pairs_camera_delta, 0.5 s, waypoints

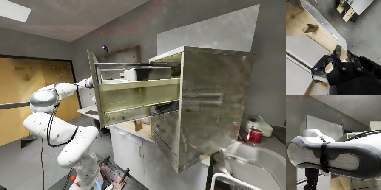R -398 91 1046, 25 91 34, -96 28 -7, 50. Camera 651, -5 -97 -23

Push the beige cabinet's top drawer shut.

position x=+8 y=-30 z=-107 rotation rx=-0.6 ry=+3.1 rz=-9.6 grip=-7
